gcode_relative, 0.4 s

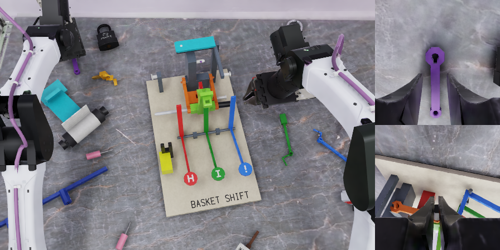R 443 -139 77, 22 18 -96, -95 -17 -25, 5. L 622 341 20, 58 20 -79, 31 -95 -1, 31. Camera 5 6 868, 42 1 -91, 0 -100 -1

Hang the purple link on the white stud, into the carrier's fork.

T1 G91 G1 X0.0 Y0.0 Z0.0 A0.0 B0.0 C0.0 S4.2
T2 G91 G1 X-1.2 Y-0.1 Z17.7 A-0.1 B-0.1 C0.0 S0.0
